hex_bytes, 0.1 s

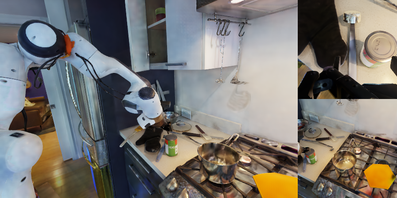R 44 389 777, 18 80 57, 93 5 -36, 81. Camera 555, -2 24 97, 100 7 0

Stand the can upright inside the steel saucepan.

82E82F8227FD786801066
